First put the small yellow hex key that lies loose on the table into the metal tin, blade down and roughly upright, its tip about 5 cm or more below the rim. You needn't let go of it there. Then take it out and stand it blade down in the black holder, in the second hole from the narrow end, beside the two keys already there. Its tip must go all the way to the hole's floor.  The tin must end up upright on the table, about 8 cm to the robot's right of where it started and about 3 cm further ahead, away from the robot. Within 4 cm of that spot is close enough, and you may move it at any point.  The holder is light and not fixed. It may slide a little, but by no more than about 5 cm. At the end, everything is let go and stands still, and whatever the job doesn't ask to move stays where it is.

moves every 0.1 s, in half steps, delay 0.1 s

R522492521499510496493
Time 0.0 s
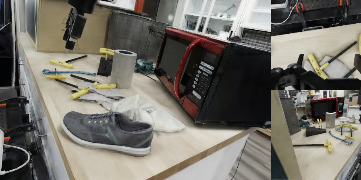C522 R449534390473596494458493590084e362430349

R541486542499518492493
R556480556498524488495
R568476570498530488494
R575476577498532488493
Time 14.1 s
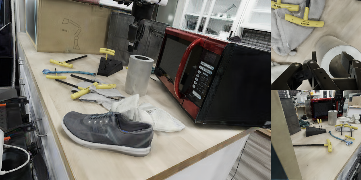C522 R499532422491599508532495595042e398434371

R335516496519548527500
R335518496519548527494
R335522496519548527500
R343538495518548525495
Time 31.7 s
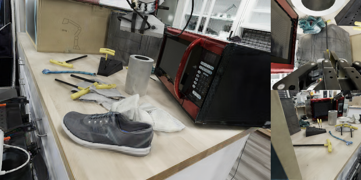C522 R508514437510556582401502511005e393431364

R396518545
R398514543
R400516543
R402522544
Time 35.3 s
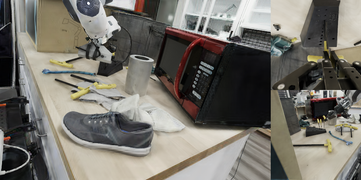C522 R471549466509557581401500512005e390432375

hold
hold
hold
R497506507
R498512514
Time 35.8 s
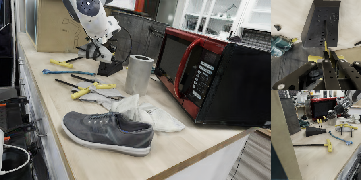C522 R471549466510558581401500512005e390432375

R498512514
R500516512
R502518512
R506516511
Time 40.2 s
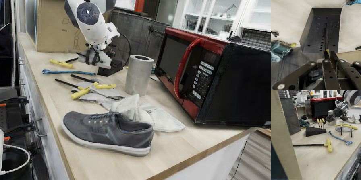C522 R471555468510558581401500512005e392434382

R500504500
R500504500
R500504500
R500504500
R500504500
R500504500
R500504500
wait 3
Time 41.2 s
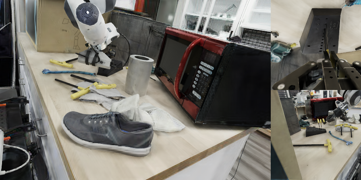C522 R471555468510558581401500512005e392434382

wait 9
R502502502
R502506502
R502508502
R502510502
R502510502
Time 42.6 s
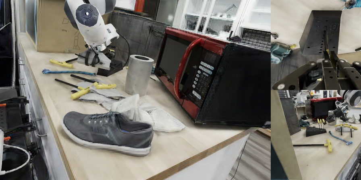C522 R470557468510558581401500512005e392434383

R504508501
R504506501
R504506501
R505502503
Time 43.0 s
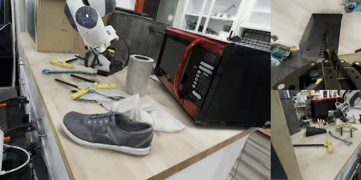C522 R470558468510558581401500512005e392435384

R504502501
R504502501
R504502501
R504502501
R504502501
R504502501
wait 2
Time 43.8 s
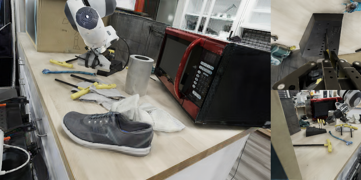C522 R471558468510557581401500512005e393435384

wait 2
R502502500500500500523
R500502500500500500523
R500502500500500500522
R498498502502500500512
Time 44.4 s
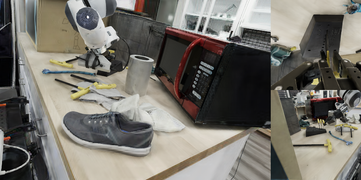C522 R471559468510558581401500512020e393435385

R498492502
R498490502
R498492500
R498492500
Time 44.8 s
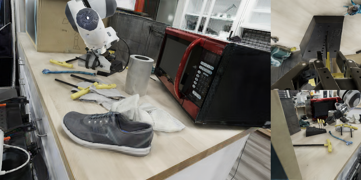C522 R471559468510558581401500512027e393436385

R498494498
R498494498
R498494498
R498494498
R496494487
R494494475
R492490449
R486486425
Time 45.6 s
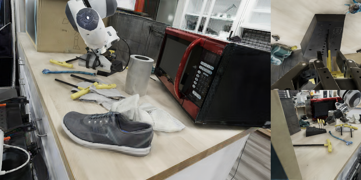C522 R472558467510557582401500512027e393435384

R480466412
R475444407
R472418417
R472398430
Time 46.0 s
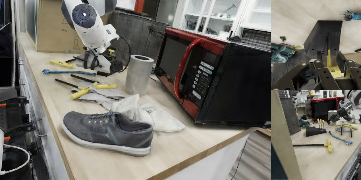C522 R472555457511557582401501512027e391433375

R472420452
R475448472
R475482482497502505500
R479506485493500505500
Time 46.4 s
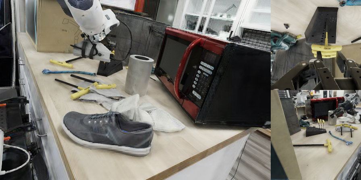C522 R471542451511554583401502512027e386430359

R484516488491500506500
R487516492491500506500
R491510495493500505500
R494504499
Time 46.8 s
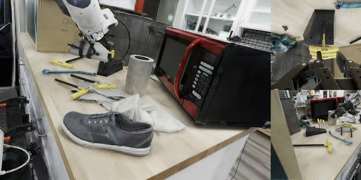C522 R469543450511556582401501512027e385430357

hold
hold
hold
hold
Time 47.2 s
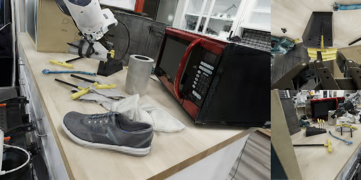C522 R469543450510558581401500512027e385430357

hold
hold
hold
hold
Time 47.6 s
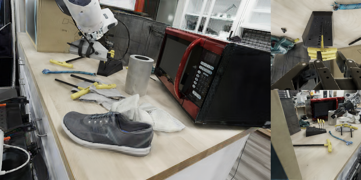C522 R469543450510558581401500512027e385430357

hold
hold
hold
hold
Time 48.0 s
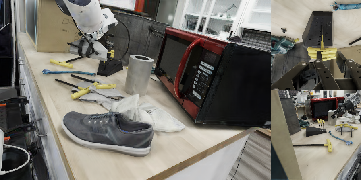C522 R469543450510558581401500512027e385430357

hold
hold
hold
hold
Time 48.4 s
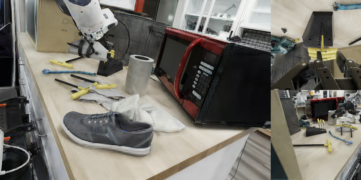C522 R469543449510558581401500512027e385430357

done
